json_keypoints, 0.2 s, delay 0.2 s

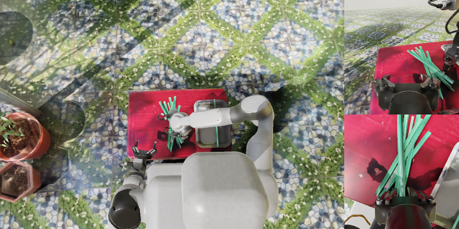R 347 23 50, 0 0 -100, 43 -90 0, 29. L 300 205 114, 80 -12 -58, -15 -99 0, 88. Camera 47 56 1433, 29 0 -96, -2 -100 -1
{"right": {"points": [347.0, 23.3, 169.9, 336.5, 45.1, 49.9, 357.6, 1.2, 49.9]}, "left": {"points": [203.6, 219.9, 184.5, 291.7, 151.8, 114.5, 308.1, 258.4, 114.4]}}

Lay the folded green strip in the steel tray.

{"right": {"points": [345.2, 27.4, 168.6, 334.3, 49.8, 48.6, 356.1, 5.1, 48.6]}}
